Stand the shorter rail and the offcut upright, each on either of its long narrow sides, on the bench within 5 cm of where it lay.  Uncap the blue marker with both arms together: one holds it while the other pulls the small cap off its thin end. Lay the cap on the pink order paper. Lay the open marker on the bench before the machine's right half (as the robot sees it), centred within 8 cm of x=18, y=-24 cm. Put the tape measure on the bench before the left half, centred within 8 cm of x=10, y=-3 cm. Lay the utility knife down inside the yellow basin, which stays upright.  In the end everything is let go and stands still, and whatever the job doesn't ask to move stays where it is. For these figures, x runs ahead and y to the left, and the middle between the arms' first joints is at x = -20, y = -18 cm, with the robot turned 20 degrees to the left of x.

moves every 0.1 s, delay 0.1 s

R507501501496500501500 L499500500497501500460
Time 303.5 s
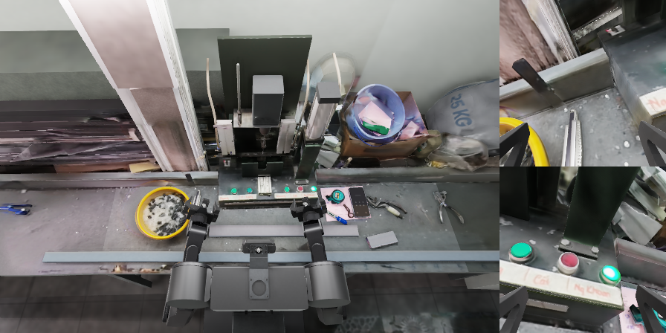C561 R562787371498534594595471512099e589808263 L449788368501537593594531487099e422807261

R515502502492501501500 L498501498493502501460
R535501505484502501500 L494495500486505504475
R549498509477502502500 L493492500479508505495
R570496515470503500500 L486484505476509507500
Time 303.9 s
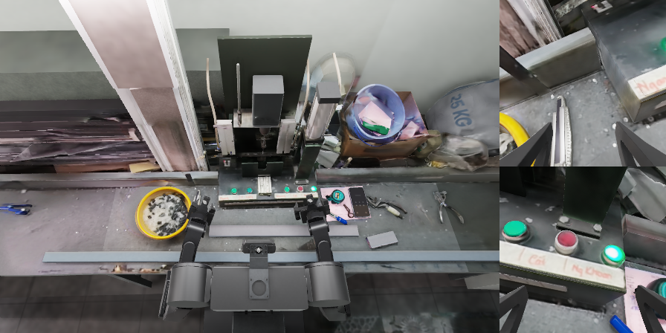C561 R567791370495555584596480519099e596805267 L451792367507556582593526474057e416803268

R578502515463503503500 L486486506472511507500
R578501517467505501500e590421538 L483494517470511508500e399394582
R570503515471506501500e591400527 L477508522465513513500e406368582
R552507504477502495500 L470514527469510516500
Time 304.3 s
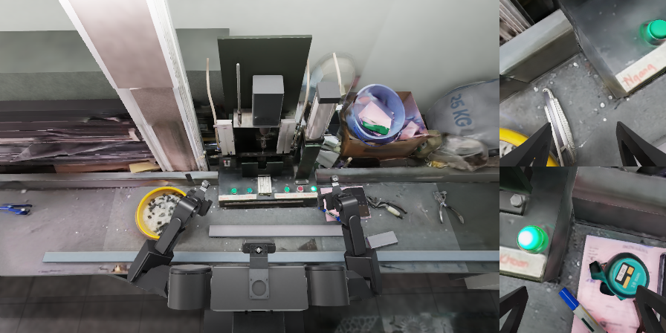C561 R595792374490590543597499525099e623784284 L447788369517590541582510444058e390777298

R534504506487503497500 L480515535475505509500
R507506503494500502500e512477507 L494518523480504503500e502461538
R507501502e513475504 L487513518488501505500e502471524
R510496501499501497500 L492505509495500502500
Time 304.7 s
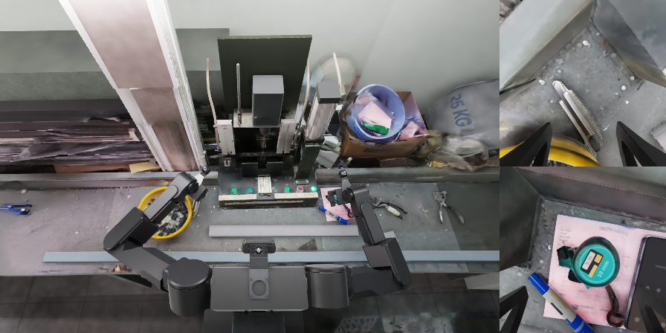C561 R602794375491594533597501523099e636767288 L444791379513598514577499436058e381752315

R504496502 L492503505
R501498502 L496502500
R502497502 L496503499
R502498502 L496503499
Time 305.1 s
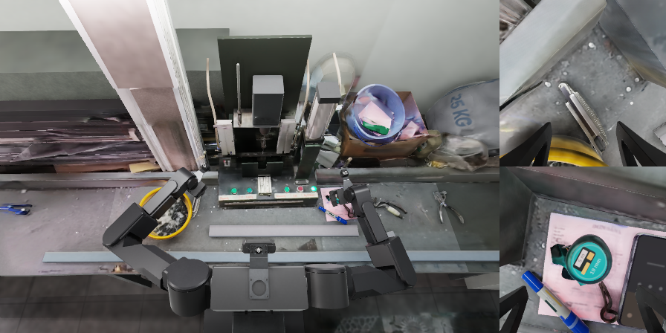C561 R602794375492594533597500523099e637764288 L442791380512598514577500437058e381749317

R502499501 L497502499
L498502499
L499502499
hold
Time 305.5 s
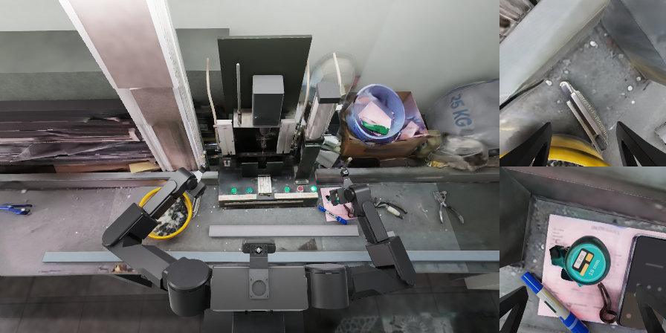C561 R602794376492594533597500523099e637764289 L442791380512598514578500437058e381749317

hold
hold
hold
L499506500499503502513
L499511499498505504513
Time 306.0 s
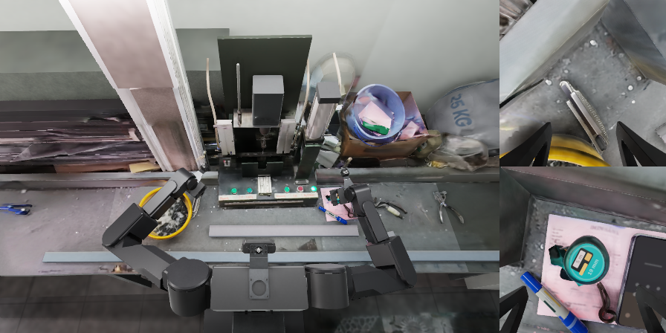C561 R603793376492594533597500523099e638762289 L441792380511598514576501436063e381749317

Re508483501 L499524499496509507508
Re510477502 L500533499494514509500e507490517
R503503500499501497500 L501537499494510506500e507489517
R495508505501502500500 L500531502497507504500
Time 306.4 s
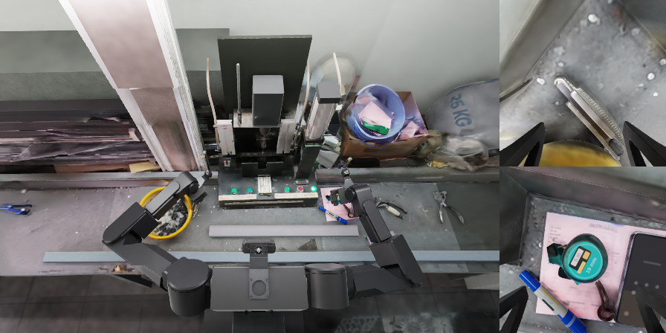C561 R605793376494594533598498521099e640759290 L438806378500600505566503425070e382748319

R489521509501503502500e499498512 L501523503499503501500
R487530513500505502500e497501516 L505520502
R492534509498505501500 L507514501e505494510
R493534509499504502500 L507510500e504489511
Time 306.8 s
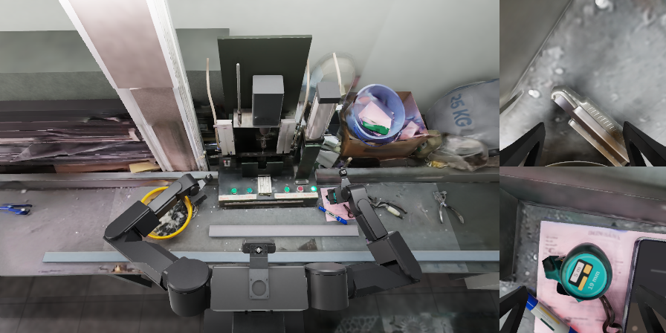C561 R602800379496594534599498517099e639758292 L437812379500600505565504424070e383747321

R500500500500500500500 L500500500500500500500
R500500500500500500500 L500500500
R500497503 L502496501
R497502503 L503495502
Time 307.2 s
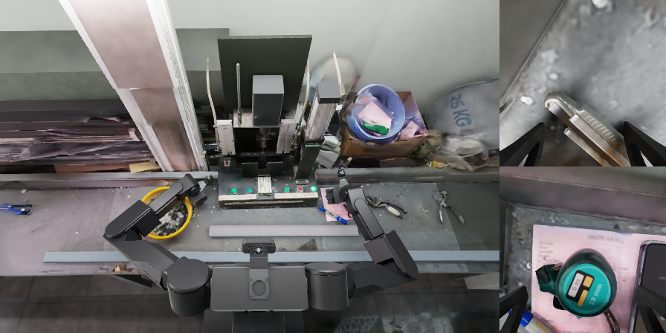C561 R602803380497594533599498515099e638761294 L437813379500600505565504424070e383747322

R498502502 L504495502
R498501502 L504496501
R498501501 L504496501
R495506501501499502500 L506496501
R494511499500497502500 L508496500501500498500
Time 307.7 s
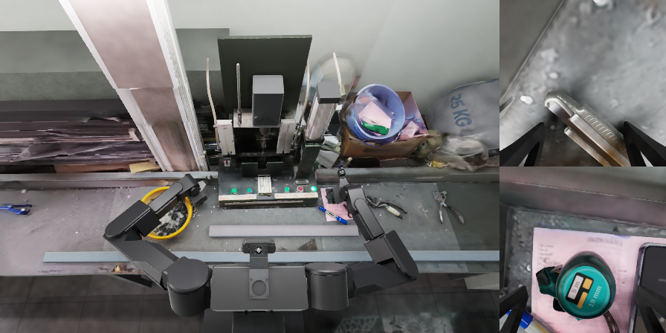C561 R602803381497594535599498515099e638761294 L437813379500600505565504424070e383747322

R494520497498496502500 L512497499501500497500
R495527496498497502500e500499501 L518496498501501496500e503491508
R495524495498499502500e501498501 L522496497501502495493e503490509
R498518493497500501500 L520495496501502497493
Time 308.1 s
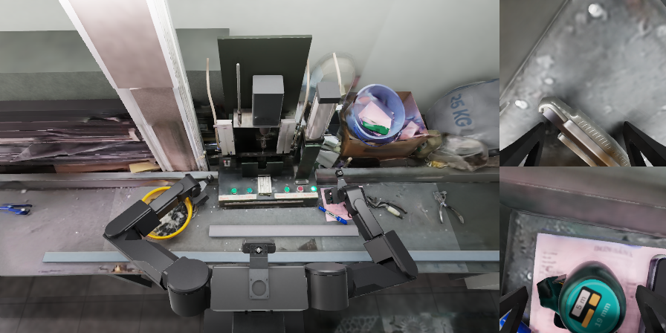C561 R600809382493593535598500520099e638761294 L440814378502600505567502425068e384746323

R500508497 L521495497502500495485
R500507496 L522495497503500494490
R500506495 L522496496503500494485
R499506495 L523497494503499494490e502498503
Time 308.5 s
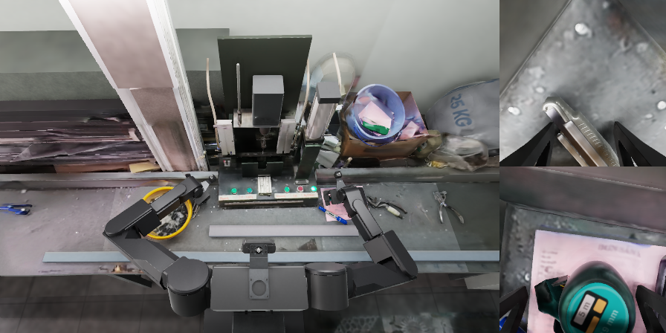C561 R600810382493593536598500520099e638761295 L443813379506599509570502428051e384745323

R499506495e503494501 L523497492503499494495e502498504
R499506495e503493501 L521498488501501496500
R502503497 L518495493502501497500
R502499500 L516496495501501497500
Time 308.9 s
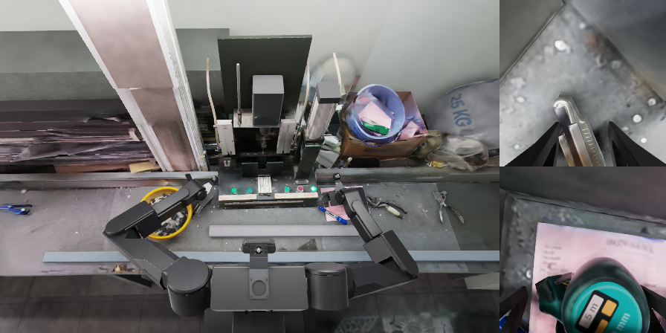C561 R599812380492594533598501520099e638760295 L449813377511599513573501431043e384745324

R501499500500500500460 L512496496
R501499500500500500460 L510498497
R500499500500500500460 L510499497
R500499501500500500460 L509499497
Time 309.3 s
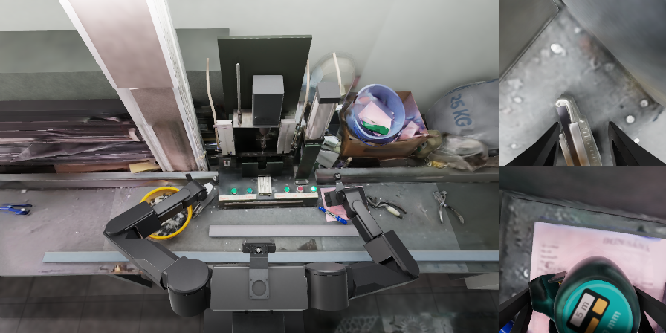C561 R599812380492594533598501520084e638759294 L450812377511598513573501432043e384745324

R500500500500500500460 L509498497
R500499500500500500460 L509498497
R500494499 L508499498
R500488499 L506500498
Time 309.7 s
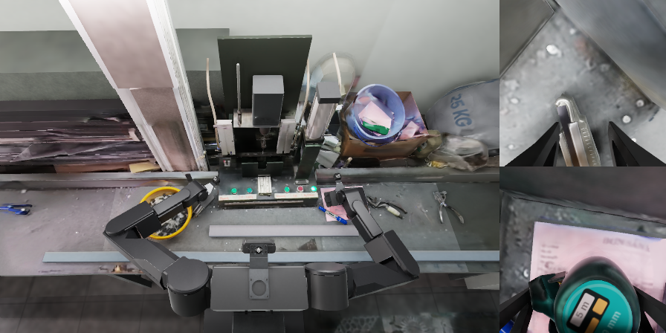C561 R600812380492594533598502519084e639758294 L451812376512598513572500431043e384745324

R500475498 L504500499
R498463498 Le501494504
R497463501504498500490e508479499 Le501493504
R499469504505499500490e507481501
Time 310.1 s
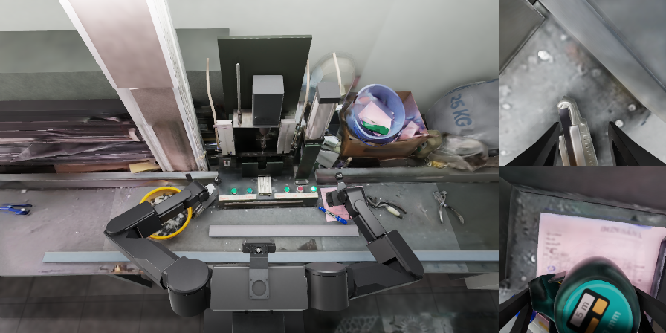C561 R600804378492595531598502519084e640755294 L452813375513598512572499430043e385745324

R499483502503499499490 L499496503
R496494500 L499497503
R495497501 L499498502
R496496502 L498499501
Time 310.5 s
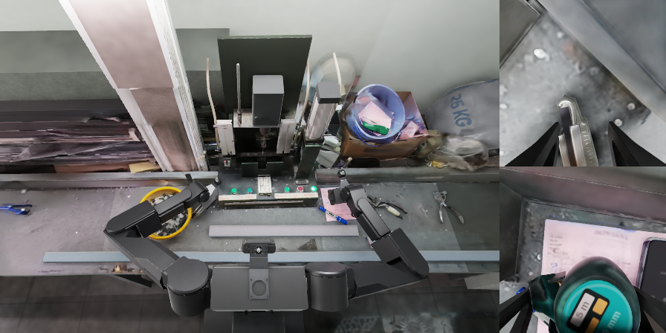C561 R601800378493594533598501519084e641751294 L452812376513598513572500430043e385745325

R496496501
R496496502
R496497502
R498498502
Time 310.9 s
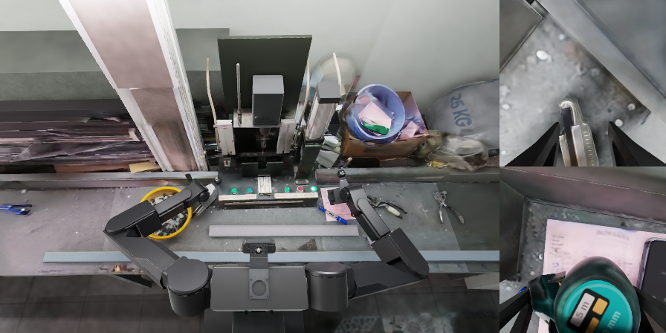C561 R600800378493594533598501519084e641751294 L452812376513598513572499430043e385744325

R498498501
hold
hold
hold
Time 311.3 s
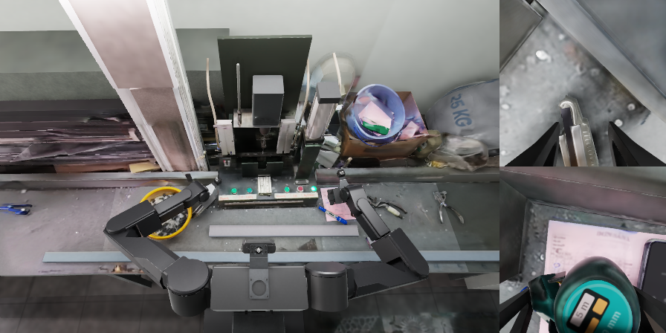C561 R600800378493594533598501520084e642751293 L452812376513598513572499430043e385744325

hold
R499499495500499500490 L499500499499499501500
R497499489 L497501499498498502500
R491499473500496500490 L495502497497496504500
R490501459499495499490 L491504496495494506500
R479503452498494498490 L495503496496496504500
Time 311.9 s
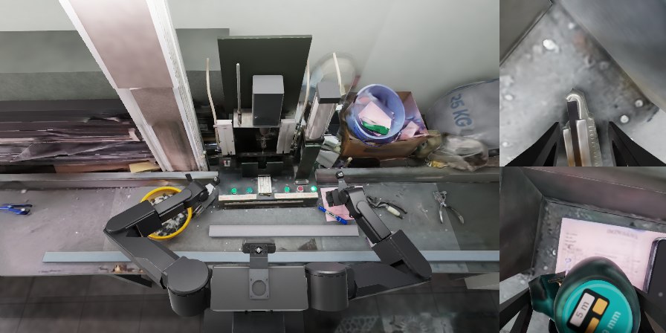C561 R597798373490593535597502523084e643749291 L450813375508599510576500434043e385744325

R466501455498492499490 L499502499498497502500
R449500467499491500490 Le503492507
R443503477499493499490 L502501500e503490508
R426506490499493503490
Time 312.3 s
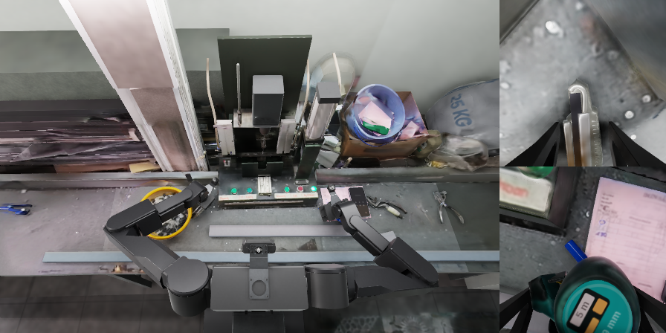C561 R586798359492594532596498528084e643748290 L448814374505600507578500438043e385743326

R419503498501493504490e466546557
R422502501501494503490e460536563 L501501499499501500460
R427503499500493500490 L501501499499500500460
R424505499499493502490 L500501500500500500470
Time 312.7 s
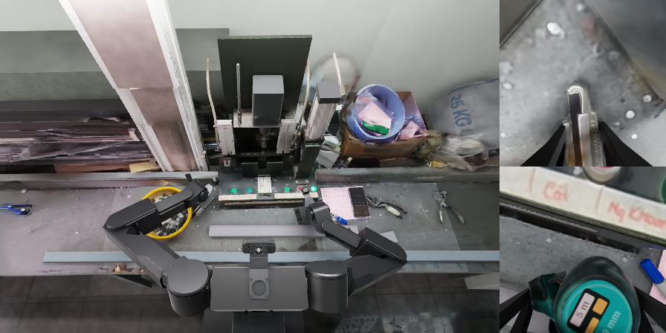C561 R558799358489594532595500532084e629764310 L448814374505600507578501437028e386741327

R426504499500493501490 L501501500500500500473e502492505
R430503502501493499490 L500501500500500501473e502491505
R429506501500494498490e428481570 L499501499499501501473
R431508502500495498490e423484558 L503498498500498499490
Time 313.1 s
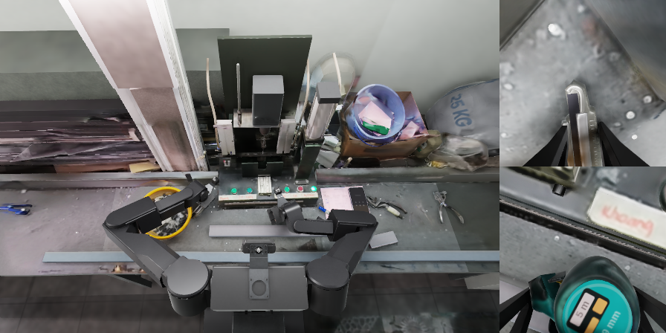C561 R530799358485594531593503538084e607762339 L448813374505600507578501437027e386739328

R433507504501494498490 L505496496501495500490
R443514503500496498490 L511490487502490499490
R450520502 L518486481502487497490
R467525502e462508506 L521478479502490497490
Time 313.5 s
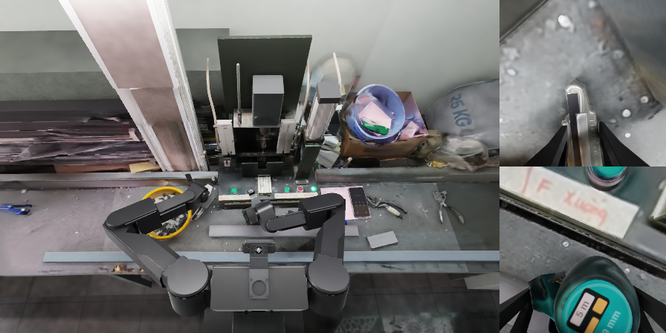C561 R504801358483593531590502544084e581759354 L449812372503600509586502449027e386740328

R477529501e475510501 L520473480502493497490e503490507
R491528498498500497490 L515464486502498498490e501480506
R494522499 L508457490
R497519494 L497457496502502499490
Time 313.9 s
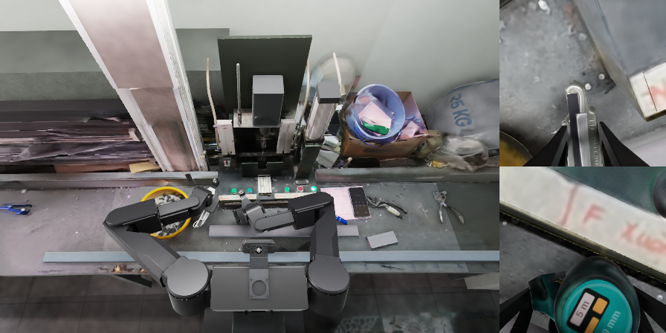C561 R497808361484593533590500544084e572762356 L455800364504600509590501457027e385736328

R497513495 L488458499502504499490
R497508496e496499501 L470468502502509500490e476461472
R497507496e496497502 L460478504502515500490e472462462
R498504497 L458490504501510502490
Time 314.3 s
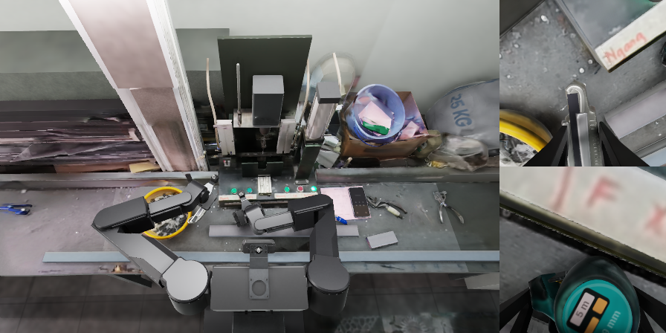C561 R497812359484594530590501543084e572763355 L452787363508599510582499442027e381727324

R497501499 L467498505500504501490
R497501499 L482501503
R497502499 L491500503
L494499503
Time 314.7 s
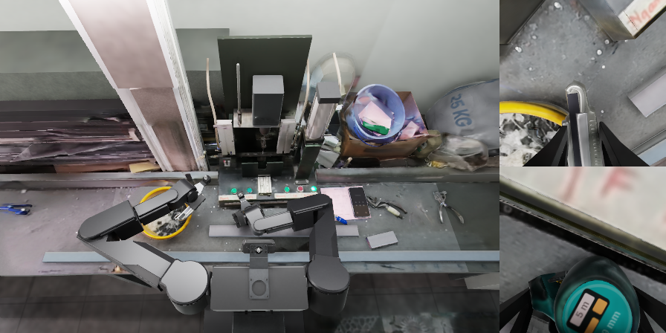C561 R496812359484594530590501544084e571763355 L443786363508599509575500434027e376722316

L495499503
L494499503
L495499503
L495500502
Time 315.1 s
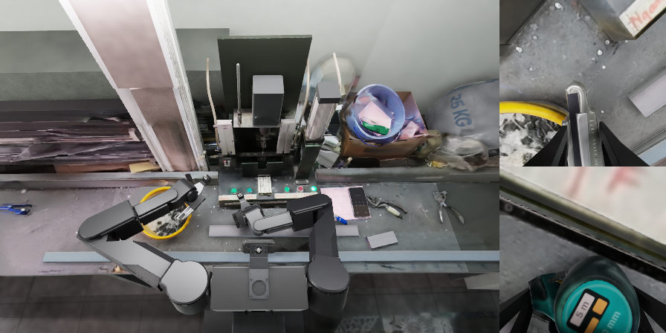C561 R496812358484594530590501544084e571763355 L443785364508599509576500435027e376722315

L496500501
L498500500
hold
hold
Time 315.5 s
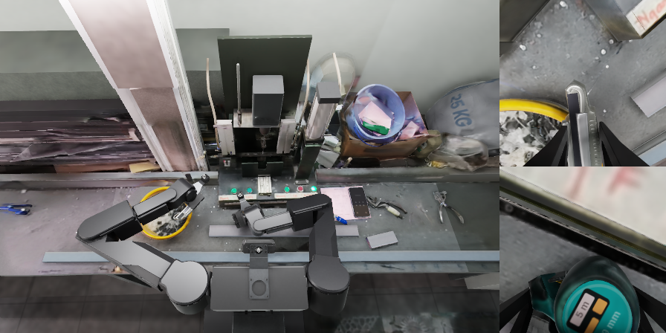C561 R496812358484594530590501544084e570763355 L442786364507599509577500436027e376722315

hold
R501501500500500500516 L493501500
R501501500500500500516 L487502500
R501501500500500500515 L468503501
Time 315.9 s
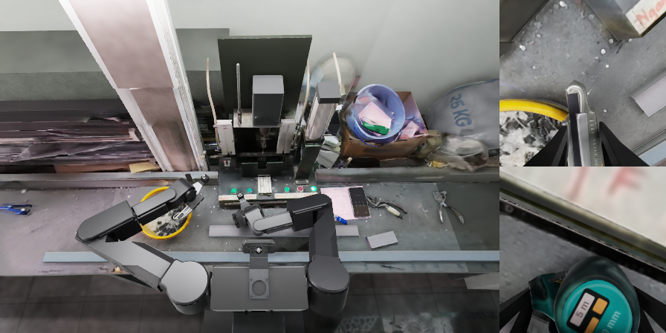C561 R496812359484594530590501544090e570763355 L441786364508599509576500435027e375721313

L455503502
R501496499 L443506503500496501490
R502491500 L441508504500496501490
R508481499 L456517503499497501490
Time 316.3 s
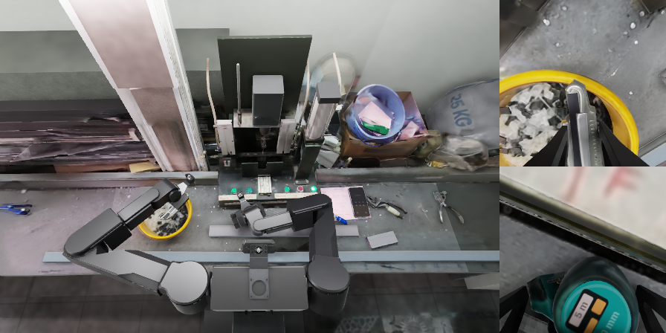C561 R496812359485594530590501543098e571762356 L425786364509599510575500434027e371719302

R513471498e509469512 L468525503499497501490
R528467495501497501460e527465508 L485533499
R545469495501497500460 L494535498
R564479496502495501460 L500529498
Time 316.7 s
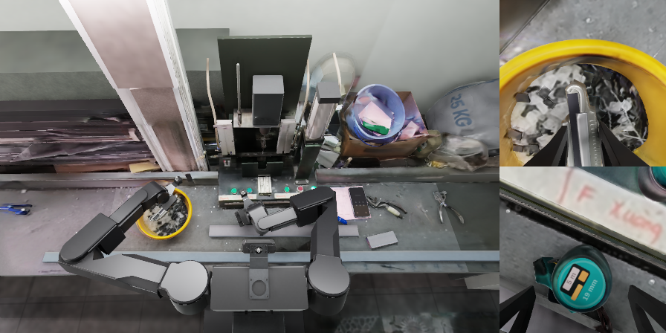C561 R505801358484594531589501545065e581753356 L413796365508599511578501437027e369719298

R570484494502492502474 L503523499
R577490496501492503490 L504514501
R576497495500490503500 L503509500
R578499497501491503500 L503506501
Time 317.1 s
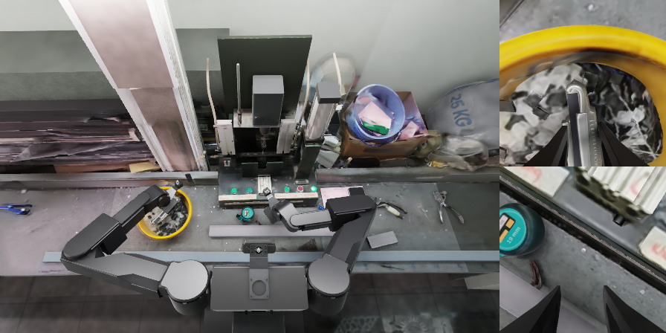C561 R531798358475592530579501561039e614745339 L412801364508599510578500437027e370721300

R579496501503492503500 L504505500
R580497504503493502500 L504505500
R583501506502494500500 L504504500
R584503510502494500500 L504504500500501501519
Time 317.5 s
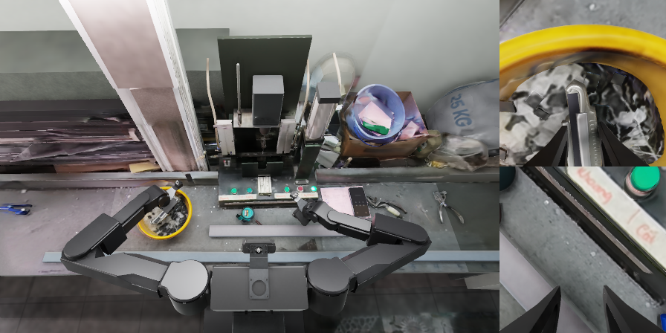C561 R558796357464589528565502576039e639732310 L412802364508599510578500437027e370721300

R583503514503494500500 L504503500500501500519
R574505517503496500500 L503502499499501500517
R565503520504498499500 L502501499
R545501517503499499500 L502496500
